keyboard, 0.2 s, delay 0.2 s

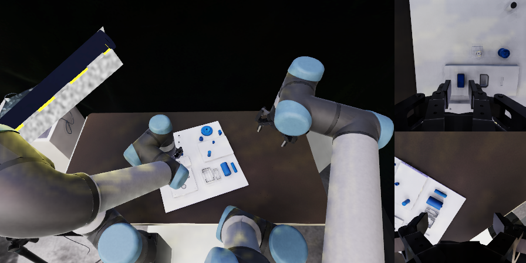R 251 625 414, -3 100 -1, 76 1 -66, 85. L -135 877 447, 0 100 0, 95 0 31, 25. Camera 934, -1 82 57, 100 1 0

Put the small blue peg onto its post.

L> d32 f3 w38
